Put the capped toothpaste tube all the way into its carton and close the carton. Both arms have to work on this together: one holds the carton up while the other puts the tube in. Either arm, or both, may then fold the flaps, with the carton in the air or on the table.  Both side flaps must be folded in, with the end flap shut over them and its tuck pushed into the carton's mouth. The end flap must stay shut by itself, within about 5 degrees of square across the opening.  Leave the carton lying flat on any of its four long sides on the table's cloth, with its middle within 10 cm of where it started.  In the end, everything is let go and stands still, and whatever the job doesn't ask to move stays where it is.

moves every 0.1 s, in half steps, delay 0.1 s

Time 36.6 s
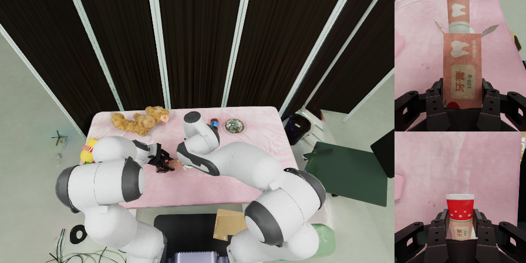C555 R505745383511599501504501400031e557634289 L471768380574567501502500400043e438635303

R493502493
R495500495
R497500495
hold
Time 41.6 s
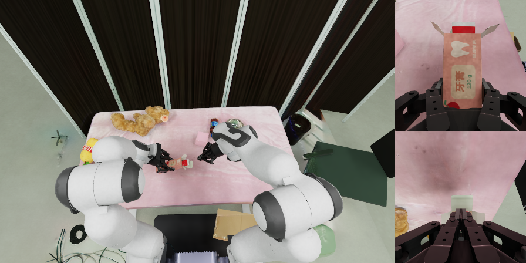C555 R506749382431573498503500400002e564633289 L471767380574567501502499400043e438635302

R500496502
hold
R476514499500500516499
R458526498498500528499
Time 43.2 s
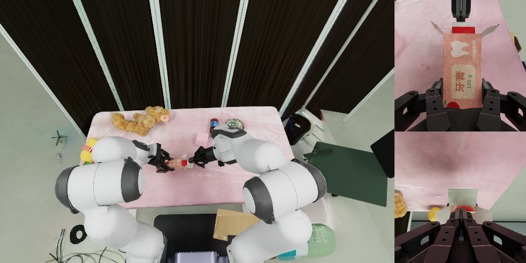C555 R494756381417556499502501400002e559635301 L471767380574567501502499400043e438635302

R484520502
R486516502
R490514503
R490514503
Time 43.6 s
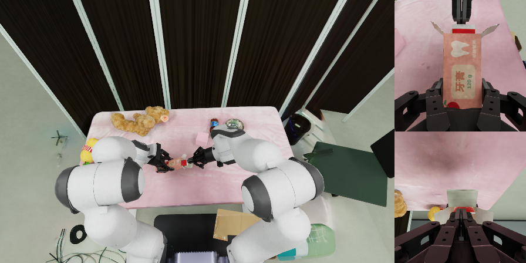C555 R493756381417556499502501400002e559636302 L471768380574567502503500400043e438635302

R492512501
R492512501
R492512501
R496510501
R500508502
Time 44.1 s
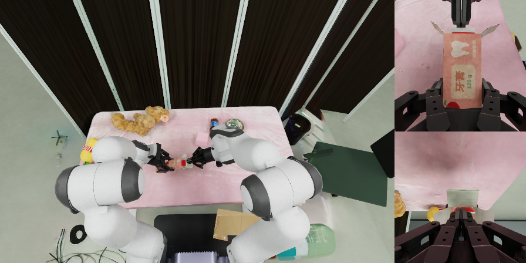C555 R491757381417556498503501400002e558636303 L471768380574567502503500400043e438635302

R502506502
R504504503
R506502501
R506500501
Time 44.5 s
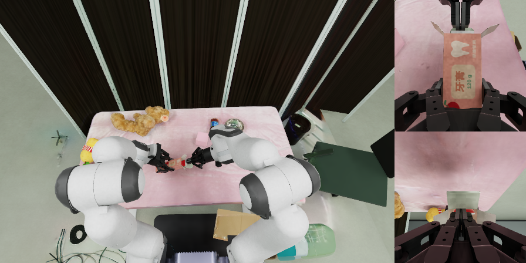C555 R491758381417556497503500400002e557637304 L471768380574567501503499400043e438635302

R506500501
R504498501
hold
hold
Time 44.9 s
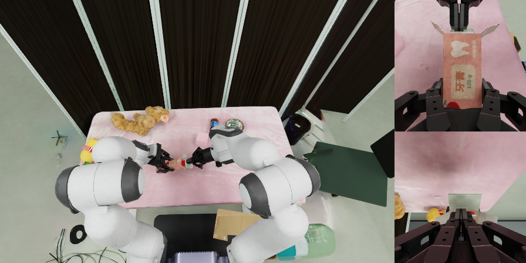C555 R491758382417556498503500400002e557637304 L471767379574567501502499400043e438635302

hold
R494494497
R486492496
R480488495
R475486494
R471490494
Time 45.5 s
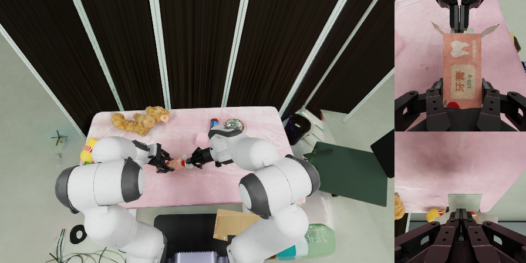C555 R490758381418557498503500400002e557637304 L471767380574567501502499400043e438635302

R468494496
R468498496
R468502496
R470504498
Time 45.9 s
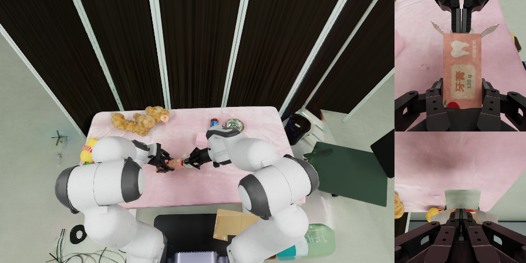C555 R487758381418557498502501400002e557637304 L471767380574567501502499400043e438635302

R470508498
R470510498
R468512498
R470512496 L505500497
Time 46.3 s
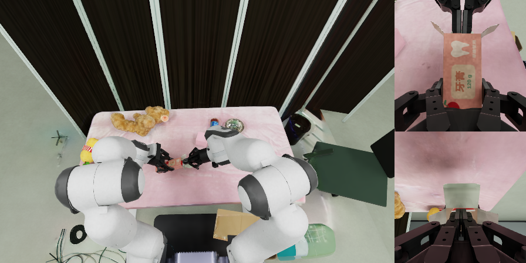C555 R486758381417556499501501400002e556637304 L470768380574568502503500400043e438635302

R470510496 L505500497
R475510494 L506500497
R475510494 L507498495
R475510494 L507500495
R475510494 L507498495
R475510494 L507498495
R475510494 L507498495
R483504494 L507498495
R491500495 L507498495
R501494494 L507498495
R509490495 L507498495
R509490495 L507498495
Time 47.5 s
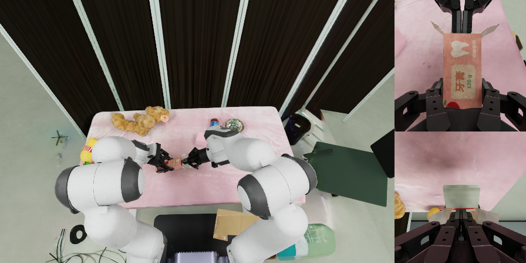C555 R486759381417556499501501400002e556637304 L470768380574568502503500400043e438635302

R509490495 L507498495
R507490495 L506500497
R507490495 L505500497
R507490493 L505500497
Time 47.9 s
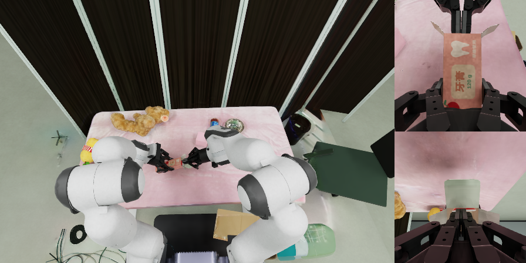C555 R486759382417556500501500400002e556637304 L470768380574568502503500400043e438635302

R507490493 L505500497
R507490493 L505500497
R505490493 L505500497
R505490493 L505500497
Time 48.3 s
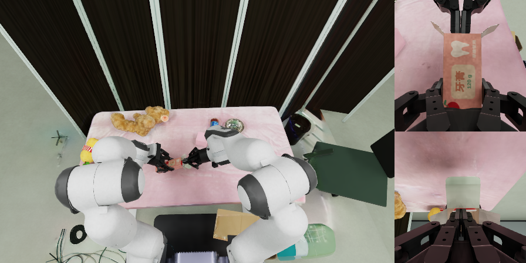C555 R486759382417556500501500400002e556637304 L470767380574567502503500400043e438635302

R505490493 L503500496
R505490493 L503500496
R509486491 L503500496
R513482492 L503500496
R513484492
R511484491
R510484489
R508486487498494500499
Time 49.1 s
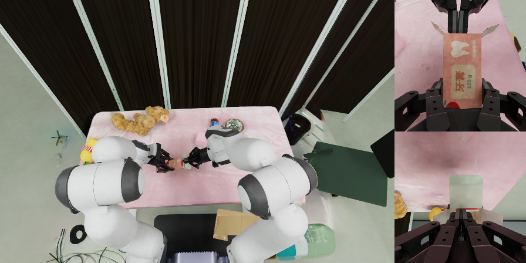C555 R487758382417556500500501400002e556637304 L471767380574567501502499400043e438635302

R508486487498494500499
R508486487498494500499
R506486489 L496502501
R503488490 L494504503
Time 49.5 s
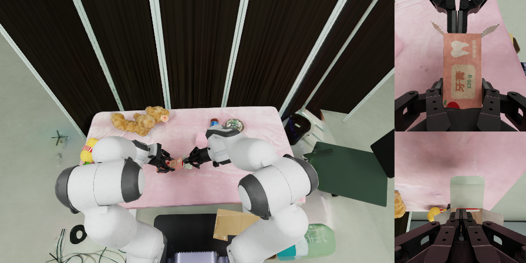C555 R488758382417556499502501400002e557637304 L472767379575566500501499400043e438635302

R501490490 L489504505
R501494492 L489504507
R501498494 L489504507
R501500496 L489504507
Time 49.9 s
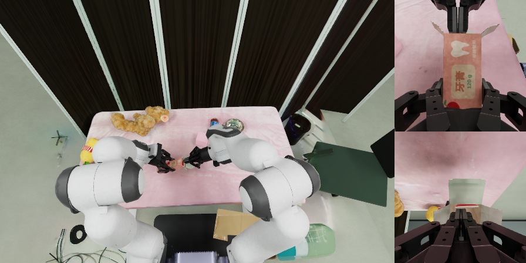C555 R488756381417556498503500400002e557636303 L472767379575566500502499400043e438635302

L491504505
L494502503
L496502501
hold
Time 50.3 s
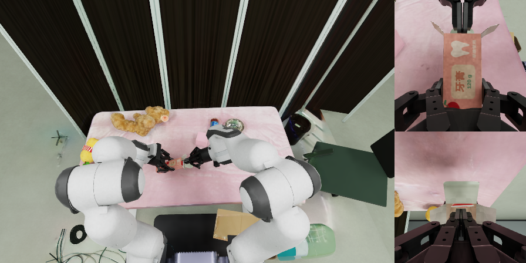C555 R488756381417556498503500400002e557636302 L471767380574567501502499400043e438635302

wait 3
R496504501
R492506501
R490510503
R487512504
R483516504
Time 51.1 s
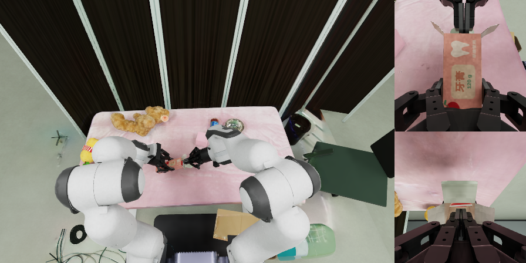C555 R487756380417556497504500400002e557636302 L471767380574567502503499400043e438635302

R481518505
R481520507
R478524511
R478528513
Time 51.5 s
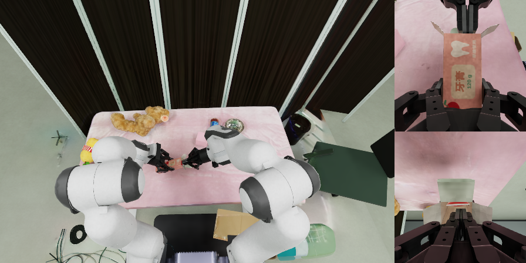C555 R486756379417556496505500400002e557636302 L471767380574567502503499400043e438635302

R478528515
R479526517
R481522520502506502499
R483520522502506502499
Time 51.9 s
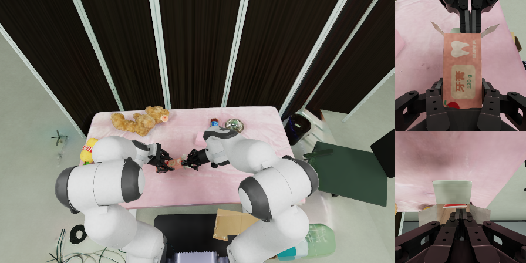C555 R485757378418557495505499400002e556636303 L471767380574567502503500400043e438635302

R483520522502506502499
R485518518
R492518515
R499514510
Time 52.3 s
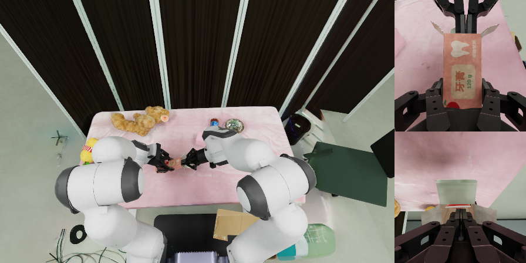C555 R483758380417556497503499400002e555637304 L470768380574568502503499400043e438635303

R503510506 L506498501
R506506503 L506494501
R506504501 L506492501
R506502501 L508492501
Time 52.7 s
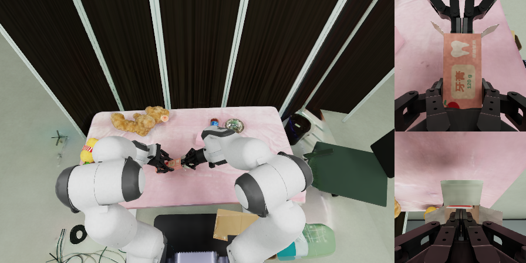C555 R482760381417556497503500400002e555638306 L470768380574568501503499400043e438635303

R508502501 L508492501
R528488500 L506492501
R548476501 L506492501
R567462499500500502499 L504494503
R583450497 L502494502
R579454487508512503499 L498496502
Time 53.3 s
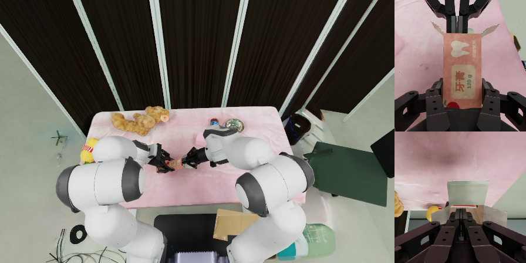C555 R487757383416555499501501400002e556637304 L472767380575567500501499400043e438635303

R564460473516526502499 L492500501
R543464455523536505527 L492502501
R522462442527538508527 L490504499
R513458437527538508540 L490506499
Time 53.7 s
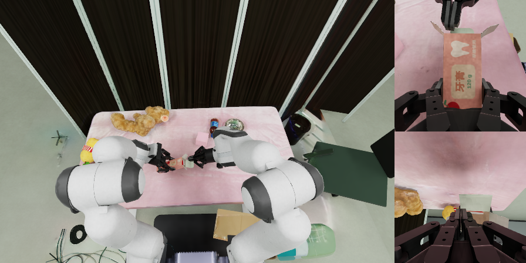C555 R494757384417553518485510402016e559635299 L472767380575566501501500400043e438635303

R508456441527538508540 L492506499
R490464452521526507540 L494506497
R477472462513512506540 L496506497
R467478475507504507531 L499506496
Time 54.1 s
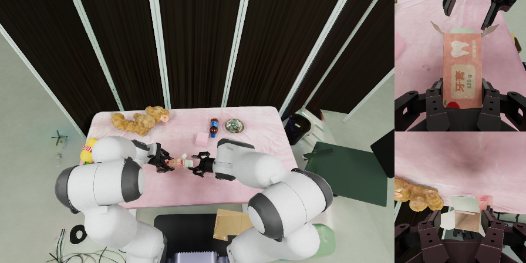C555 R494757378422550538468521407074e560633291 L471767380575567502502500400043e438635303

R472478486503500506518 L501504496
R473482490503498506505
R475486492
R473490494
